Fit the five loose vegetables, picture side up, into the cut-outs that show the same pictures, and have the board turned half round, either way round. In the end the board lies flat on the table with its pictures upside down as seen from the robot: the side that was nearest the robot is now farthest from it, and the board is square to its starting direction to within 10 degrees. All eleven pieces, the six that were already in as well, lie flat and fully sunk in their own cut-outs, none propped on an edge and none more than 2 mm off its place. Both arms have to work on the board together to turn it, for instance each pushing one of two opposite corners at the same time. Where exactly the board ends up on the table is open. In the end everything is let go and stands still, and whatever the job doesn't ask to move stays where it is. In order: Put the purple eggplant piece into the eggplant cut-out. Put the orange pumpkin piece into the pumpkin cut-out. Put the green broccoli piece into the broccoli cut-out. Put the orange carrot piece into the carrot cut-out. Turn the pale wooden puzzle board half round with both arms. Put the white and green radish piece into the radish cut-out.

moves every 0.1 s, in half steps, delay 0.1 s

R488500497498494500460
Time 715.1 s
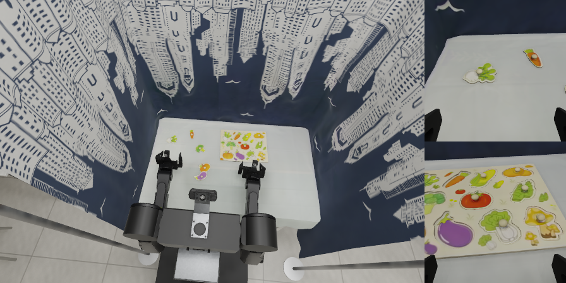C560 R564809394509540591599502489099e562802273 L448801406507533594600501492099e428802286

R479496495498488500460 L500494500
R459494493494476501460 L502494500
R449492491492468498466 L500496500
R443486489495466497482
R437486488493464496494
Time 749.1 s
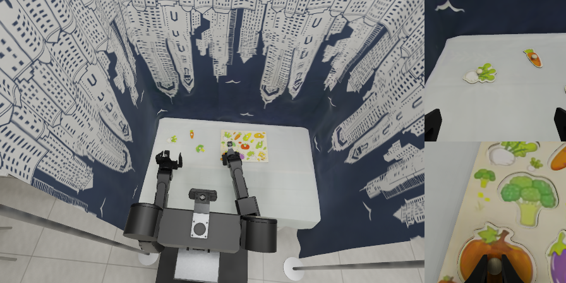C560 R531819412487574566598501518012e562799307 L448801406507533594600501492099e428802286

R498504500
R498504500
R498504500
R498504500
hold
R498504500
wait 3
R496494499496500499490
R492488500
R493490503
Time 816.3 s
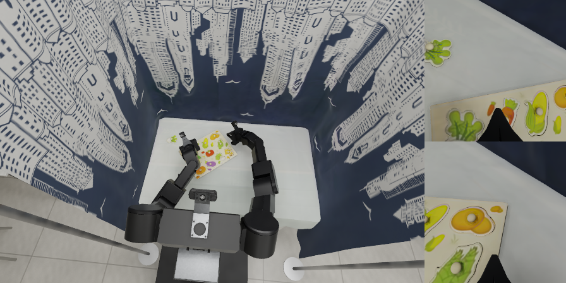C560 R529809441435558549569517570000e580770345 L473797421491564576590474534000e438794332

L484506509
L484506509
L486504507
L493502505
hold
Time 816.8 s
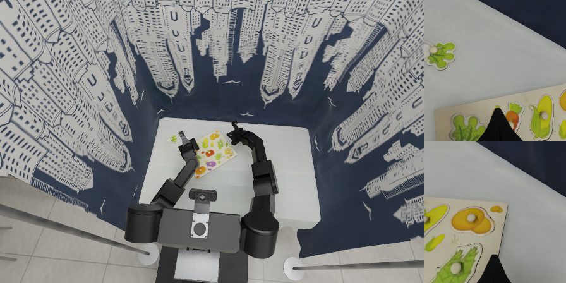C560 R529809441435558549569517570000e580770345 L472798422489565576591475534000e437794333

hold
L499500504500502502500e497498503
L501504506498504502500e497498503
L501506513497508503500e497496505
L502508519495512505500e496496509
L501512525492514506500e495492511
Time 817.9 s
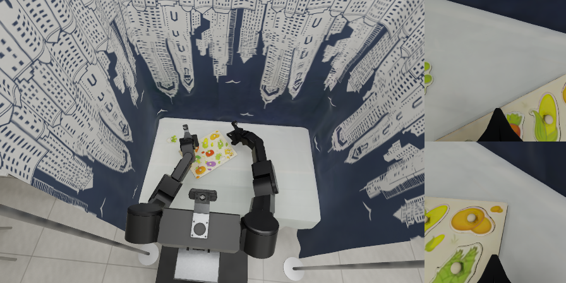C560 R529809441435558549569517570000e580770345 L474802431501571571598487512000e435791337

L497526530486528509500e489486520
L496528528484530507500e491484523
L494528525482530506500e491482523
L491526523484530507500e491482523
L492524519485532503500e489482522
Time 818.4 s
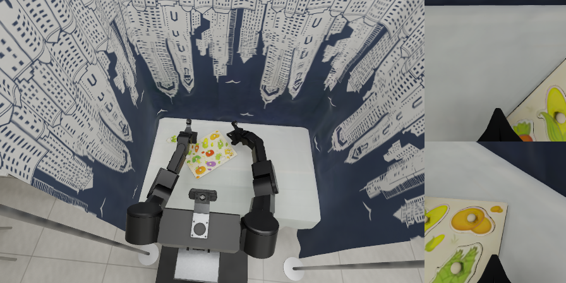C560 R529809441435558549569517570000e580770345 L475807438516579559598493483000e432787343

L491522512485532501500e489482522
L488520510485532501500e489482522
L488514506485534501500e491480523
L489510502488532499500e491480521
L490506500491532496500e491482521
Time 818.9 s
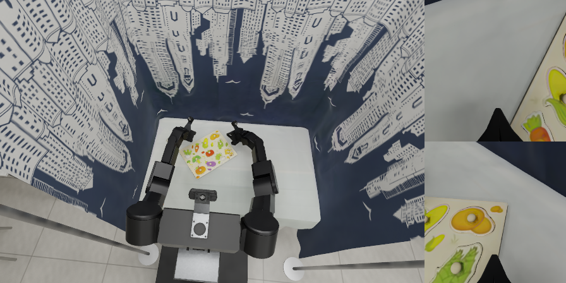C560 R529809441435558549569517570000e580770345 L475810441532585542587490453000e430782348

L489506493491532496500e490482518
L487502493493528496500e492482517
L487498493495528495500e492482517
L490494492495526493500e493484515
L490496492497524495500e493484515
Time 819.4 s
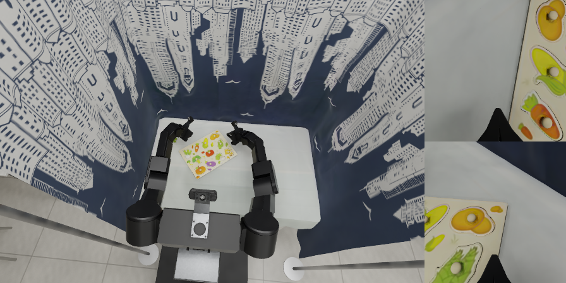C560 R529809441435558549569517570000e580770345 L474809439547584527569484429000e428778352

L490494492499522496500e493486511
L492494490499518494500e496488509
L494494492499514494500e496490507
L493498494500512498500e496492507
L495498495500510498500e499494506
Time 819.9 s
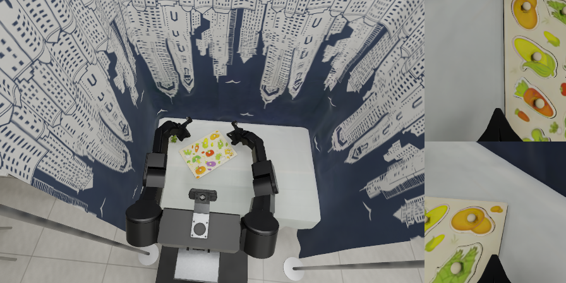C560 R529809441435558549569517570000e580770345 L473807437555582518554482418000e427775355

L497498497e499496504
Le500498502
hold
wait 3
R499500494500506500500 L500518498
R501500486498514500500 L500534500
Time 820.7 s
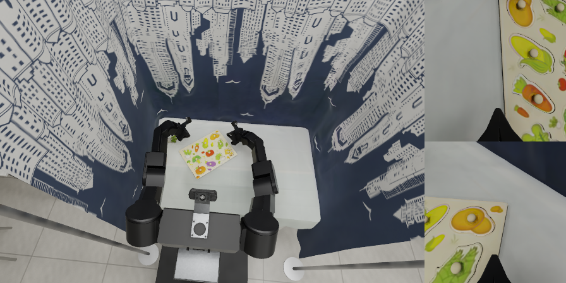C560 R530809441436559550570517570000e579771343 L472807436557581517551481416000e426774356

R495502468498522502500 L495554495
R493498459498528500500 L494560490
R484490451500530500500 L494550488
R480482454502532500500 L495540487
R473480455502532500500 L497528487
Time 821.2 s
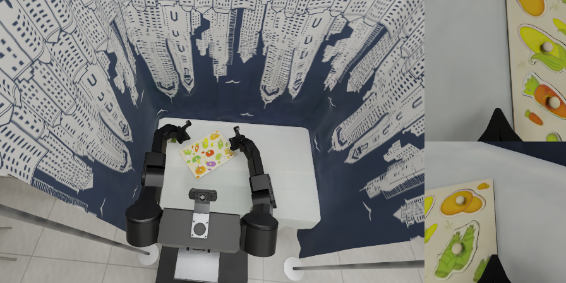C560 R533812433453564561586519547000e577784329 L472815436558580517552481417000e425773356

R469482454502532502500 L497526487
R473484455502532502500 L498522489
R478488454500532502500 L496520489
R480488454499534504500 L496518489
R479488456499534504500 L496518489
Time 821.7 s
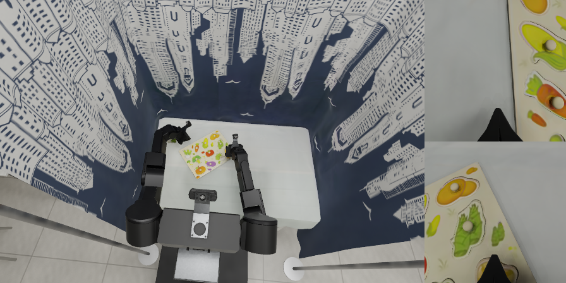C560 R532812422475566571597519516000e566796314 L472816436558580518552481416000e425773356

R480492454499534504500 L496518489
R479492456499534506500 L498516489
R481494455497534505500 L498514489
R481494455497536505500 L500514490
R481494455497536505500e455506480 L499510494
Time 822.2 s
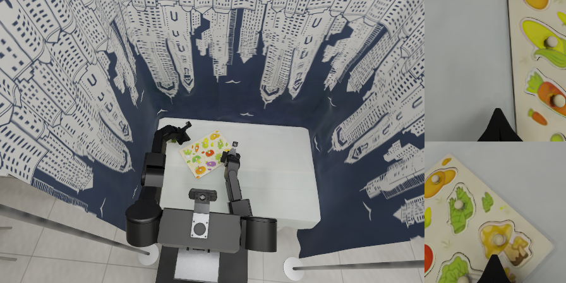C560 R532812410499568573596521482000e551801304 L472818436557580517552481416000e425774356

R478498454497534505500e464504486
R481496459498530500500
R481498455497534505500
R473500455498532508500e457500490
R479500458499532506500e474498498
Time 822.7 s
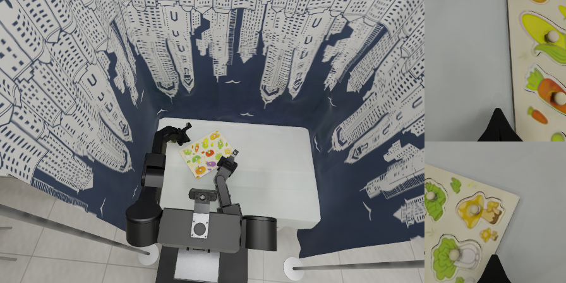C560 R531812398521572567583523449000e540802299 L472819435557581516552481417000e425774355

R486496478500514500500
R489514493498506500500
R488524499498506502500e513498513
R484528500497506503500e520498521
R486520507
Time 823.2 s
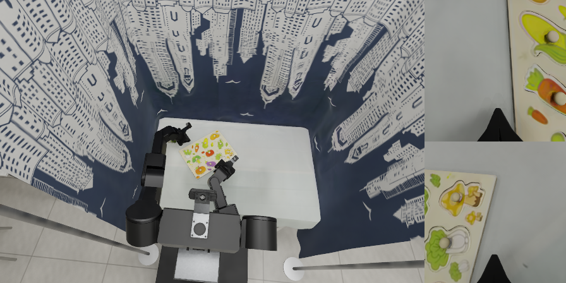C560 R530815392528573562573526437000e539802299 L472819435557581516552481417000e425774355

R496506516
R496506518e524494530
R496508520e529494535
R501498521504496493500
R496500516
